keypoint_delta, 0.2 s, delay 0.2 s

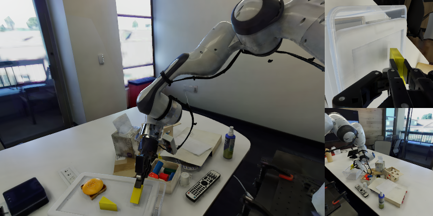R -93 470 474, -20 58 -79, -15 -82 -56, 14. Camera 629, -1 37 93, 100 3 0

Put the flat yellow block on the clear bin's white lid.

R495509501500514510495486491
